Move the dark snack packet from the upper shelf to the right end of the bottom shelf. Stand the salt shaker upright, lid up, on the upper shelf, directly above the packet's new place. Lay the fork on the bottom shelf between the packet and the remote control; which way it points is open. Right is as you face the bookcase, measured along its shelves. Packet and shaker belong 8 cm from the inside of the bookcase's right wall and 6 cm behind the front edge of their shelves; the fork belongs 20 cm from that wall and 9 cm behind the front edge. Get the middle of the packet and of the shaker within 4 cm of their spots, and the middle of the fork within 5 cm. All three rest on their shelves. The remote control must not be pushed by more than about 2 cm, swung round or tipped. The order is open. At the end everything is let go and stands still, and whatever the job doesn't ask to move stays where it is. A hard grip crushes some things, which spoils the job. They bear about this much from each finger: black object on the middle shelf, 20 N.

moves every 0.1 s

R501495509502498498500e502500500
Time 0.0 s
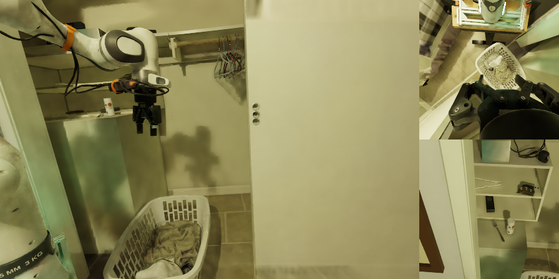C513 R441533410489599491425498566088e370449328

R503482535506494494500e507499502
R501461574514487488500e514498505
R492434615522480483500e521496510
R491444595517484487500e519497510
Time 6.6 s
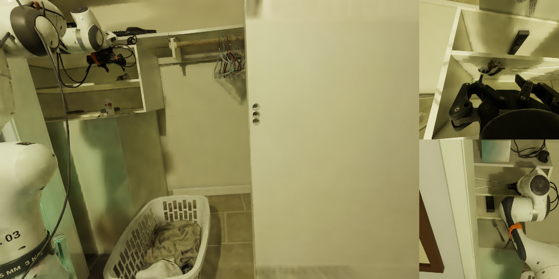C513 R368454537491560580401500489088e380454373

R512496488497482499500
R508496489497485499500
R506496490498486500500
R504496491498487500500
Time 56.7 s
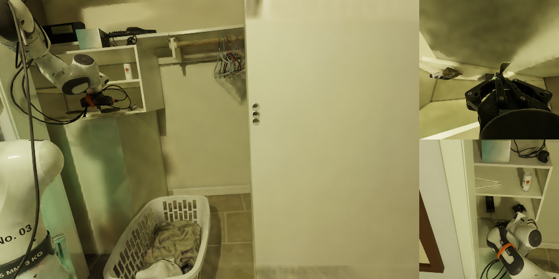C513 R342504514461557572412500452005e379449356

R500503500
hold
hold
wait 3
R508497506501504500495
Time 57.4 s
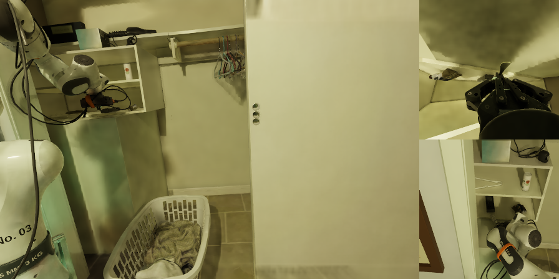C513 R342505514461558572412500452005e379449357

R517494511501508500495
R526492522502513500495
R531491531502516500495
R528493534502516501495
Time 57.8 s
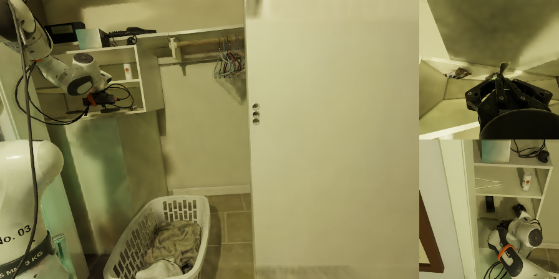C513 R350503517470557576407500463005e379449358

R520496543502514501495
R513499551503513501495
R508500552503511500495
R502504556503509500495
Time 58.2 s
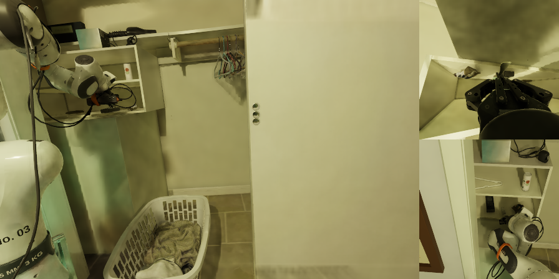C513 R354503527479557579403500474005e377451365

R497505559503507500495
R494504556503505500495
R492503554503504500495
R492503549503503500495
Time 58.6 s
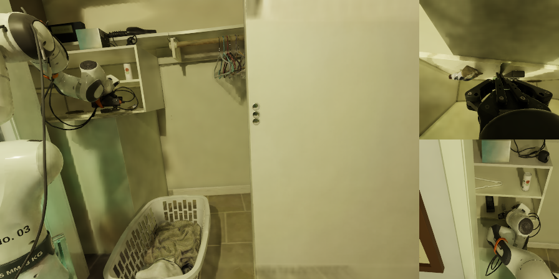C513 R354506539482557581402499479005e373456376

R492502543503503499495
R493501536502502499495
R493502530
R493502526
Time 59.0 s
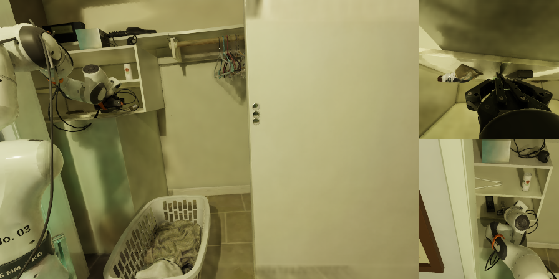C513 R353508547484556582402499481005e371460383

R494502522
R495502519
R496502517
R496503516
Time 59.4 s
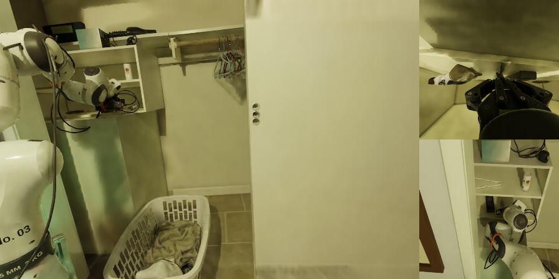C513 R352509550484555582402500481005e370462386

R497504515
R497504514
R498502512
R498500511
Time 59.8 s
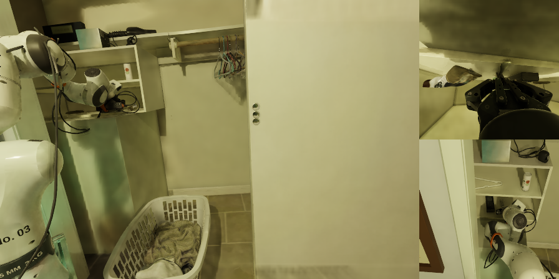C513 R352510552485555582402500481005e369464388

R498500509
R498500509
R497500508
R497500508
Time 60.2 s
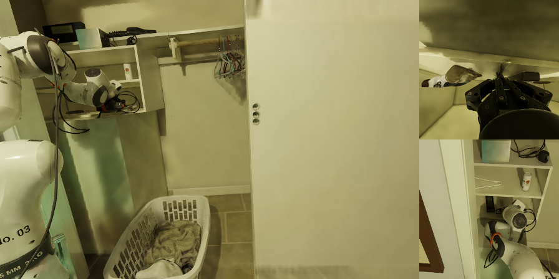C513 R351510552485555582402500481005e369464388

R498501507
R499501505
R499501503
hold
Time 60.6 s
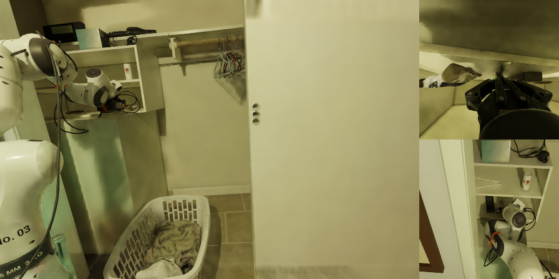C513 R351510554485555582402501481005e369465390

hold
R499501498
R499501498
R499501498
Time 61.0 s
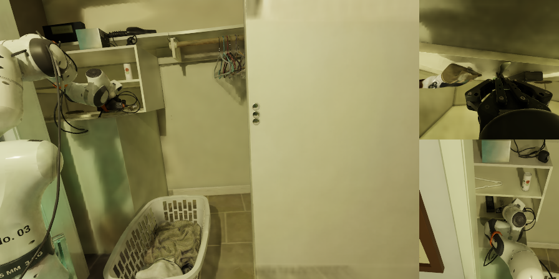C513 R351510554485555582402500481005e369465390

R499501498500500500523
R499501498500500500523
R500500498500500500521
R501500498500500500511
